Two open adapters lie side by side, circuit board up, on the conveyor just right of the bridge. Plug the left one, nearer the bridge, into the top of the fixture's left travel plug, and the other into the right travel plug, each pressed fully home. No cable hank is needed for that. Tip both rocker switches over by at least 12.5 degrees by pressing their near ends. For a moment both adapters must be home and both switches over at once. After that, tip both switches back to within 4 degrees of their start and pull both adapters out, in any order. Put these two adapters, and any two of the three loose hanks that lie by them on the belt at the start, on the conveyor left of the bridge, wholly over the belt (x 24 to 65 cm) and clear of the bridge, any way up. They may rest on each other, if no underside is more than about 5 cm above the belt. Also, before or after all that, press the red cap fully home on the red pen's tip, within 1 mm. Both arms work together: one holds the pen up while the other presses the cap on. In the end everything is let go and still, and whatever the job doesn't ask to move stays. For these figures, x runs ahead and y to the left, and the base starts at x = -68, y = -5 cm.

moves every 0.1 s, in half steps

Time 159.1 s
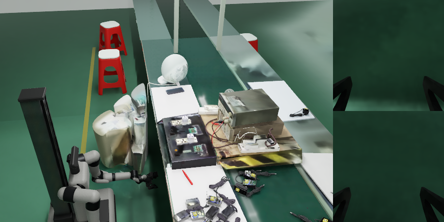C533 R507988565574567500520479404089e389935554 L480988706570567527517521404089e367935672

R470494496 L471494492 B500500501
R440490493 L440492484
R421496487 L418500482
R440512484 L431520491498500508500
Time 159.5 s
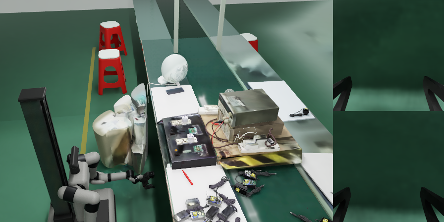C533 R497986565575567501520478404089e380937551 L472985702571566526516521404089e358937672

R444504483 L434512493499500506500
R438490486500500502500 L432494491e434514483
R426488484e422512493 L421490485e423514477
R441506487e442510503 L436514486499500506500
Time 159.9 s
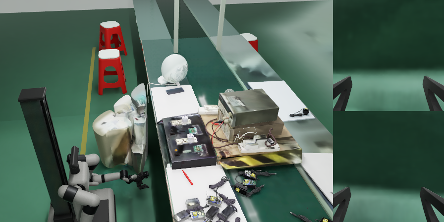C533 R486983562574567500520478405089e369939548 L461983700571565526517520403089e346939669

R445500489501498504500 L438508486499500506500
R442482495 L435488490
R439472488 L431480487
R434468491 L430474484499502506500
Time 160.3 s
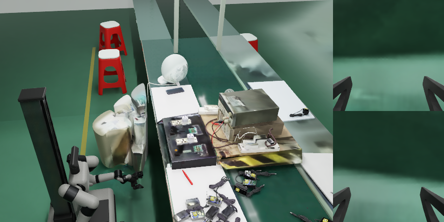C533 R475978561574567501521478405089e359939546 L450978697571566526517521404089e336939668

R440448493 L436452486
R464416497 L461418492
R482402499 L477406492
R504396501504494501500 L496400501496502501500
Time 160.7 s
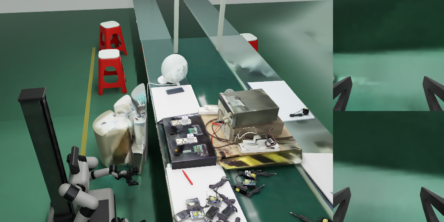C533 R468964561573568504522482404089e355935539 L442965694570568523516517403089e329935673

R500420492496498501500e538408408 L492424511505500505500e500410598
R515406487496496499500 L509408518506504501500
R498442500500500500500 L499442496500502500500
R494462497 L492464500504498501500
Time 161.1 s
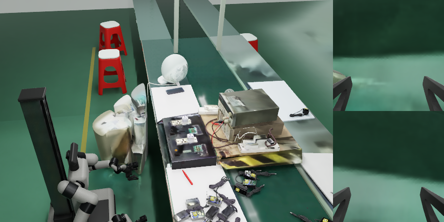C533 R469951560573568503523479405089e361921528 L443952696570567524515519403089e330922685

R502444498500500502500 L501442504502502502500
R498450500502500502500 L492450498500500502500
R500458498499502496500 L495464503
R505442497500500500500 L503444507502500500500
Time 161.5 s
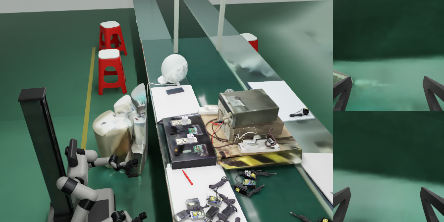C533 R469944560573568503523479405089e360913528 L443944696570567524515519403089e330914685

R496454501502500502500 L492452498502498502500e497450495
R500458498498504498500 L493464503
R505442495500500500500 L501444504500500500500
R496454501502500502500 L494450499500498500500
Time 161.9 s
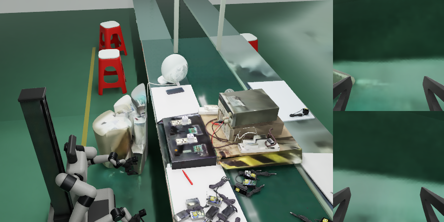C533 R469936560573569503523480405089e360906529 L443936696570567524515519403089e330906684

R499460496 L491466502
R505444497502500500500 L501446504500502502500
R498452500502500500500 L494450499500500502500
R500460498498502498500 L493464503
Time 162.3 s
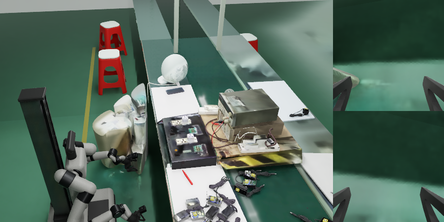C533 R469927560573568503523480405089e361897528 L443928696570567524515519403089e330898685

R504444499500498500500 L503444505500502502500
R498452500500500500500 L494452501500498502500
R499462496 L493464503
R505444497502500502500 L503444505500502500500
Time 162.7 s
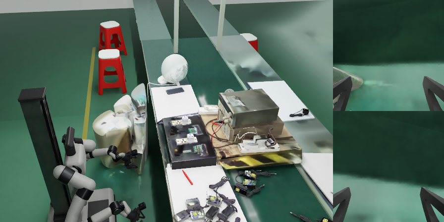C533 R469920560573568503523479405089e360889528 L443920696570568524515519403089e330890684

R498450500502502502500 L494452499500500500500
R500458498 L493464503
R506444501502500500500 L503444505500502502500
R498452502502500500500 L494454499500500502500
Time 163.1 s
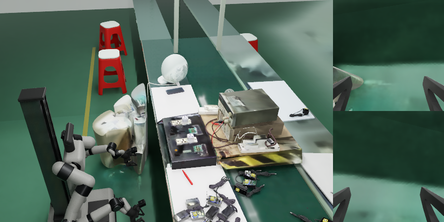C533 R469912560572569503523480405089e361882528 L443913695570568523515518403089e330882685

R498460500499502496500 L496464501504498501500
R505444495500500500500 L503442507500500502500
R496454501502500502500 L494452501500498502500
R501458496 L495464503
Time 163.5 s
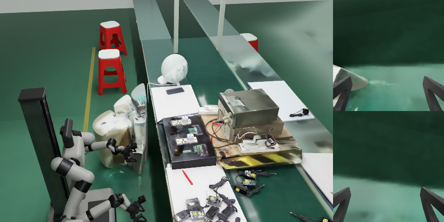C533 R469904560573568503523480405089e361874528 L443904696570568525515520403089e330874685

R505442495500500500500 L504446501498502500500
R498454502500500500500 L496454501500500502500
R498460498 L493464503
R505442497502500500500 L501444504500502502500
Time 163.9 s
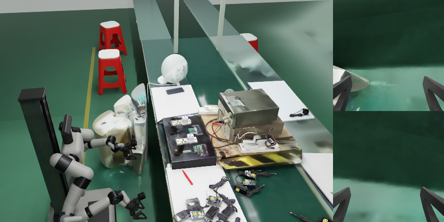C533 R469897560573568503523480405089e360866528 L443897695570568523515519403089e330867685

R496452499500502502500 L496450501502498500500
R498460498 L493466503
R504444499502498502500 L502444502500502502500
R498450500502500500500 L495450503500500502500
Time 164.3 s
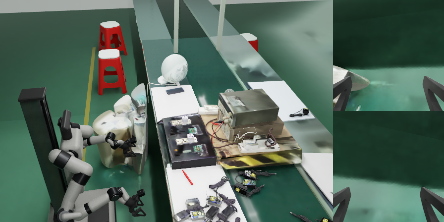C533 R469889560573569503523480405089e360859528 L443889695569568523515519403089e330859685

R501458496 L493464503
R502446500502498502500 L503444505500500500500
R498452502502500502500 L496454501500498502500
R501458496497504495500 L494464501
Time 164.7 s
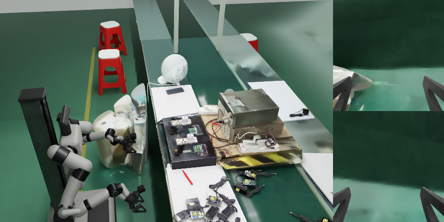C533 R469880560573568503523479405089e361850528 L443881696570568524515519403089e330851685

R505444497500500500500 L501444504500502500500
R496452501502500502500 L496452501500500500500
R503456496 L491466502504498501500
R506442499502498500500 L501446504500502502500
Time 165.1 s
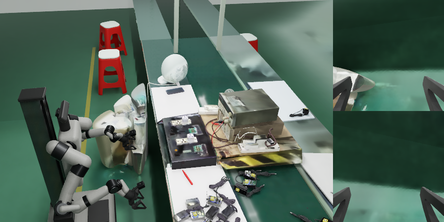C533 R469873560573568503523479405089e360843528 L443873696570567524515519403089e330843685

R496454501502500500500 L496452501500498502500
R498462498 L496464501
R504444499502500502500 L504444503500502502500
R496450499500502502500 L497450504500500500500
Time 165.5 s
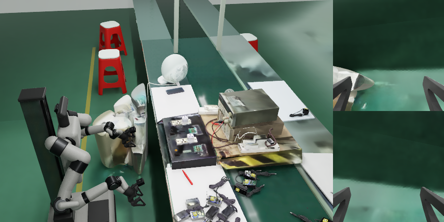C533 R468866560572569503523480405089e360835528 L443865695570568523515518403089e330836685

R500458498 L493462503
R504444499500500498500 L501444504500500502500
R493450503502502500500 L494456501502500502500
R499460496 L495462503
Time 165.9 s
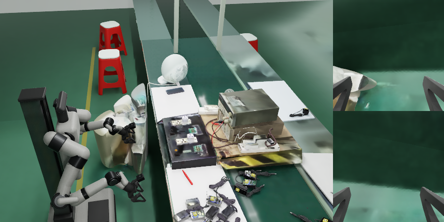C533 R469857560573568502522479405089e361827528 L443857696570567524515519403089e330827685

R505442495500498500500 L503442505500500500500
R495450503500500500500 L494456499499498504500
R500460498 L494464501
R504444499502500502500 L503442505500502500500
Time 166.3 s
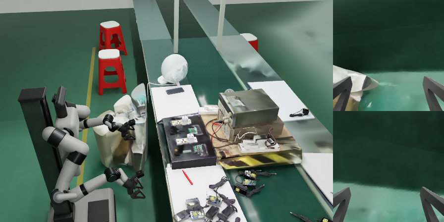C533 R468850560573568502523479405089e360819528 L443850695570568524515519403089e330820684

R496448501502502500500 L498450502500500500500
R501458496 L493464503
R504444499502498500500 L501444504500500502500
R493450503502500502500 L496452501500498502500
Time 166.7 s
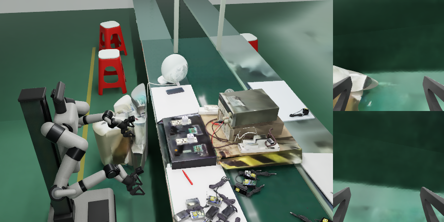C533 R469842560573568504523480405089e360812528 L443842696569568523514518403089e330812685

R501458496 L493464503504498499500
R505442497500500500500 L503442505500502500500
R496450501500502500500 L494454501500500502500
R498462498 L493462503506496501500
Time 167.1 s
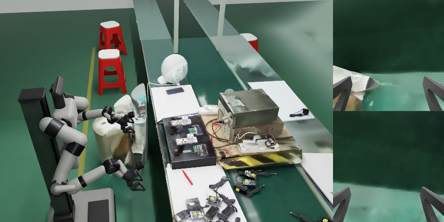C533 R469833560573568502523478405089e361803528 L443833696570567524515520403089e330803685

R504444499502500500500 L503442507500500500500
R496448501502500500500 L494454499498500502500
R500460498 L493464505
R504444501502498502500 L502446500500502502500
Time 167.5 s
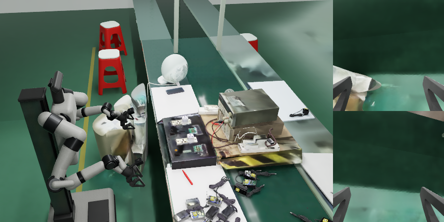C533 R469826560573568503523480405089e360795529 L443826695570568524515518403089e330796685

R496452499500502502500e498450502 L496454501502500502500
R501460496 L493464503
R504442499502500500500 L503442505500500500500
R496450501502500500500 L496452501500498502500
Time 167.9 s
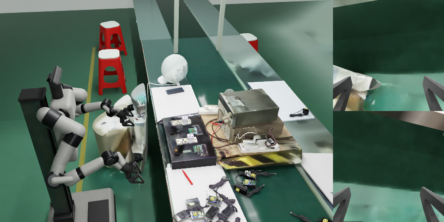C533 R468820561572569503523480405089e360789529 L443819695570568523515518403089e330789685

R499460496 L494464501504498501500
R502444498500498500500 L501444506500502500500
R494452501500500502500e498448502 L496452501500500500500
R501460496 L491466502
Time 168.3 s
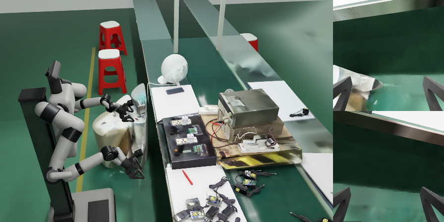C533 R469810560573568503523479405089e361779528 L443810696570567524515519403089e330780685

R505442497500500500500 L502446502500502502500
R496450501502502500500e495450505 L496452501500498502500
R498462498 L495462503
R505442497502500500500 L503444505500500502500
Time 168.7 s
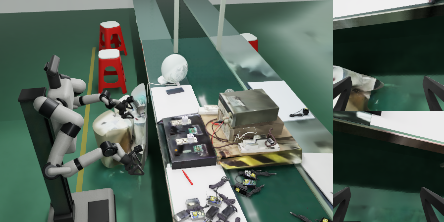C533 R468803560573568503523479405089e360772529 L443802696570568524515519403089e330772685

R496448501502502500500 L496450501502500500500
R501460496 L494462501
R504444501500498500500 L501442506500500500500
R495450503500500500500 L492456500499500504500
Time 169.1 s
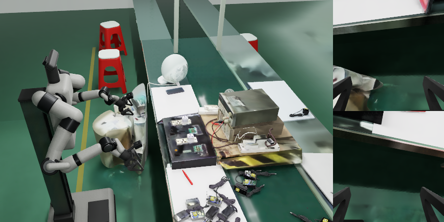C533 R469795560573568503523480405089e360764529 L443794695570568523515518403089e330764685

R498462498 L493464503504498501500
R504444499502498502500 L503444507502500502500
R496450499502502502500 L496454501502500502500
R503460496 L496462501
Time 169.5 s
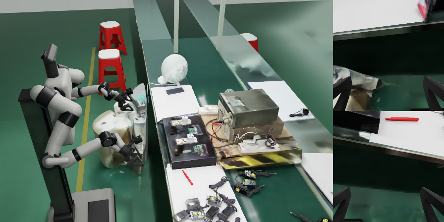C533 R469787560573568502523479405089e361757528 L443787696569568524515519403089e330757685

R496486501 L494482499
R496496501 L492500498
L496502501
L496504501
L496504501
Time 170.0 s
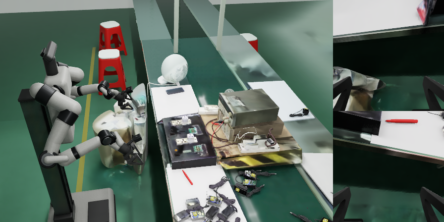C533 R468785560573568502522479405089e360754529 L443784696570567524515520403089e330754685

L496504501
L498502502
hold
hold
R514482503496488509500 L514482503500510512500
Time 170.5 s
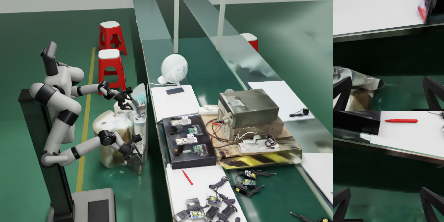C533 R468786560572569502523479405089e362754529 L442785696568569524514520403089e331753686

R529466506494478521500 L529464506498522522500
R544444506492472523500 L547440509497528524500e587468557
R548438505492472521500e601454473 L550432518499528524500e591454565
R540446506491472525500e599440470 L546440515499528526500
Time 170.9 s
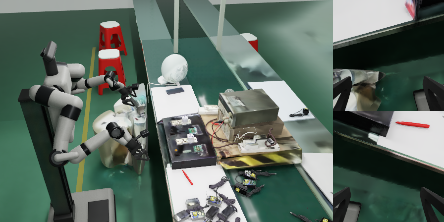C533 R475778561558581510542480412089e377746524 L449778696557581511492518402089e344746696

R539448508491472525500 L544440515501530527500
R539446508491470525500 L540440512499530526500
R538444503491472525500 L540438516499528526500
R537442499489472524500 L533440519501526527500e572332561
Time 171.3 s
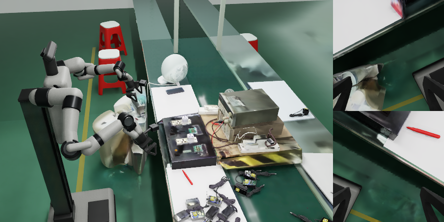C533 R481771564539591516562487423089e396727518 L455771697540592498468512406089e360725709

R539440499489474524500e582330485 L531438520501526527500e566326539
R542436492490474522500e569332503 L528434524501526525500
R546428484490476519500 L530430524502526521500
R537434475491476517500 L522440514497528514500
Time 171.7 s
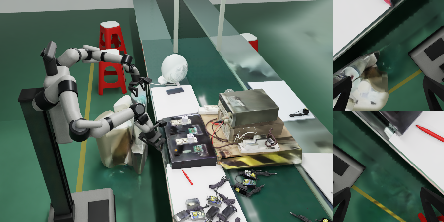C533 R487763562518597515577495436089e408700518 L458764699520598491449502414089e370699713

R520452471492474521500 L517448509494528509500
R499474461495484513500 L506462503488530500494
R492484447498494502500 L497470506481530490494
R478502437 L484478511482524488491
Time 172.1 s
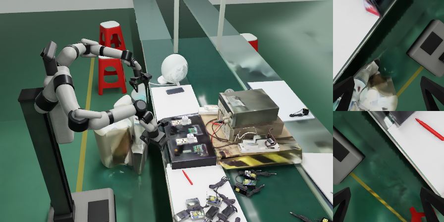C533 R487759554510599513584499445089e408689519 L459758699519596478431497428082e368689713

R465514426 L474490509483520493495
R466516434498500502500 L476498499482518497500
R467514437 L476498499485518495494
R467514437 L475496501485518493494
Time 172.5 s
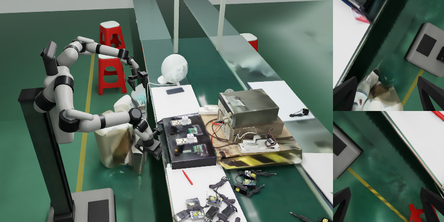C533 R482763542510599513584499446089e401685513 L455757699520591465421493439074e361686715

R462518432 L471498503485518495500
R474510454 L481498502488510498500
R474510456499500504500 L481498502489510496495
R470516454 L477496502487516493495
